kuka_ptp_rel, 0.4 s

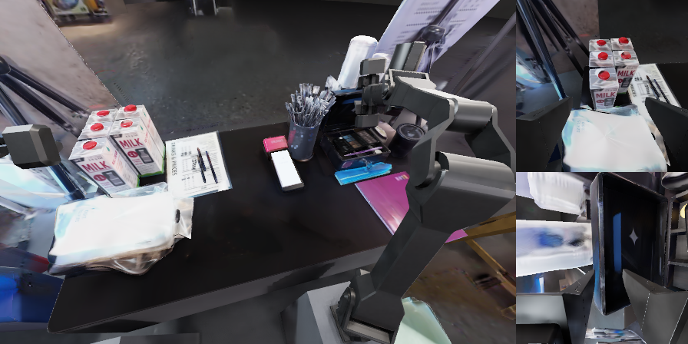R joints -28 114 95 -11 -14 77, 536 -512 219, 86 -18 -48, -49 0 -87, 33. L joints 0 69 75 -44 0 1, 352 279 296, 79 0 -62, -1 -100 -1, 86. Camera 24 -80 535, 63 -13 -77, -20 -98 0

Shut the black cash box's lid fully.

R: PTP_REL {A1 0.27, A2 -0.32, A3 -0.54, A4 1.73, A5 -0.49, A6 0.91}
R: GRIP(33.4)
